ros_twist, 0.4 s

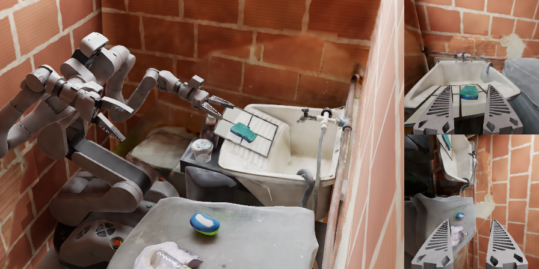R 328 -344 292, 94 -2 -35, 35 -3 94, 119. L 519 200 70, 96 -17 -22, -16 -99 3, 102. Camera 983 -1406 1088, -28 78 -56, 94 34 0

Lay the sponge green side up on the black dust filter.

finished: true
